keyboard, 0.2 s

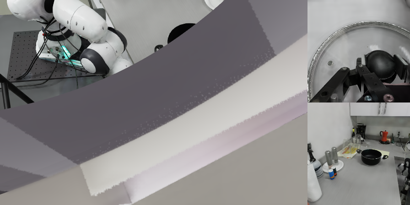R -313 1421 365, -71 68 -18, -24 -1 97, 46. Camera 1100, 0 92 38, 100 0 0

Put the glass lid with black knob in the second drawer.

> x34
